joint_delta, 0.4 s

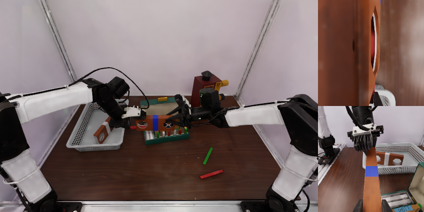R joints 34 100 58 24 -54 -15, 295 -33 205, 0 98 -19, 100 0 -1, 21. L joints -37 98 84 -57 9 54, 293 149 158, 16 -32 -94, -99 0 -17, 12. Camera -176 10 659, 77 0 -63, 0 -100 0

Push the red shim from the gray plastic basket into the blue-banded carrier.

R502498497515496506479 L489506504527520491488
